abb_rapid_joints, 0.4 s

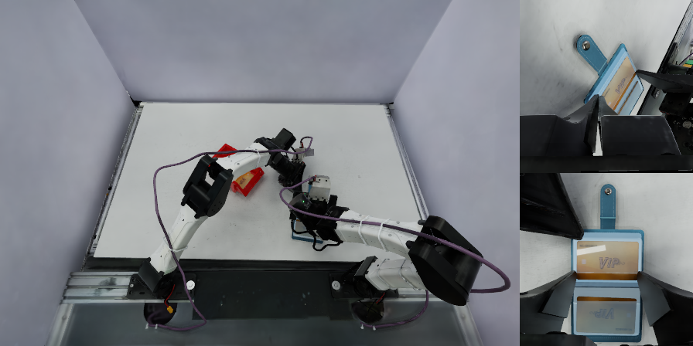R joints 48 77 31 -16 39 47, 236 -165 28, 72 -13 -69, -16 -99 2, 84. L joints -42 145 118 -41 46 -11, 306 -136 23, -28 -71 -64, -53 -44 72, 0. Camera -110 8 857, 51 0 -86, 0 -100 0
T_ROB_R: MoveAbsJ [48.3,77.3,31.3,-16.0,38.9,47.4], vmax, fine, tool0;
T_ROB_R: g_MoveTo 84.2;
T_ROB_L: MoveAbsJ [-41.9,144.5,117.7,-40.6,46.4,-10.8], vmax, fine, tool0;
T_ROB_L: g_MoveTo 0.0;

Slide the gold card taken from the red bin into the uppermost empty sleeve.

T_ROB_R: MoveAbsJ [48.4,77.2,31.3,-15.7,39.3,47.3], vmax, fine, tool0;
T_ROB_R: g_MoveTo 94.8;
T_ROB_L: MoveAbsJ [-42.1,146.1,118.3,-42.0,44.4,-10.0], vmax, fine, tool0;
